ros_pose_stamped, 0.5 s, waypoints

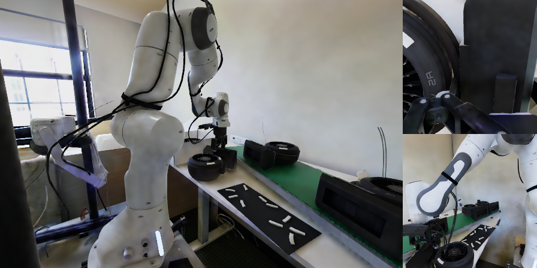R 466 303 82, -1 0 -100, 91 42 -1, 85. Camera -75 -438 381, 48 85 -20, 87 -49 1
pose: {position: {x: 0.4662, y: 0.3028, z: 0.0822}, orientation: {x: -0.537, y: -0.843, z: 0.003, w: 0.003}}
gripper: {position: 0.0850}

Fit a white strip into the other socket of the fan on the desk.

pose: {position: {x: 0.4394, y: 0.2615, z: 0.1507}, orientation: {x: -0.418, y: -0.908, z: 0.004, w: 0.001}}
gripper: {position: 0.0453}
